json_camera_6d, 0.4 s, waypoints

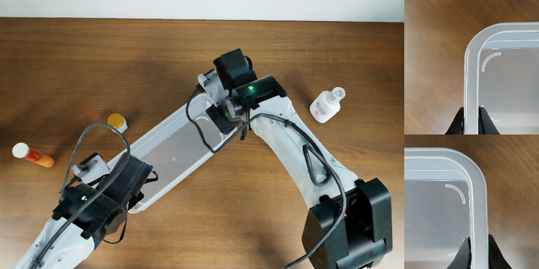R 48 -51 751, -21 5 98, 77 -60 20, 12. L -191 134 683, -21 4 98, 76 -62 19, 11. Camera 790, 0 -29 -96
{"right": {"position": [0.048, -0.051, 0.751], "rotation": [-0.601, -0.795, -0.086, 0.771, -0.605, 0.202], "gripper": 0.012}, "left": {"position": [-0.191, 0.134, 0.683], "rotation": [-0.609, -0.786, -0.104, 0.764, -0.617, 0.189], "gripper": 0.011}}

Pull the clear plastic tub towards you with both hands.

{"right": {"position": [0.064, 0.002, 0.723], "rotation": [-0.416, -0.907, -0.061, 0.897, -0.421, 0.136], "gripper": 0.000}, "left": {"position": [-0.213, 0.134, 0.680], "rotation": [-0.424, -0.903, -0.065, 0.892, -0.429, 0.140], "gripper": 0.000}}
